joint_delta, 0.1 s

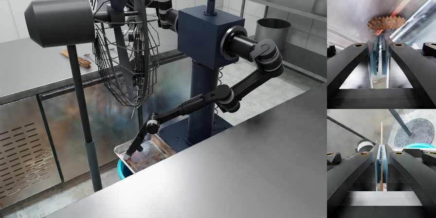R joints -9 29 -120 82 33 51, 418 -31 741, 40 68 -61, 30 -73 -61, 1. L joints 38 108 -15 109 -30 12, 521 -36 351, 34 -34 -87, 74 67 3, 3. Camera 1024 1099 1522, -46 -69 -56, -83 56 0

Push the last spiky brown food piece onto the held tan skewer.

R500500500500500500499 L501501512483504520501
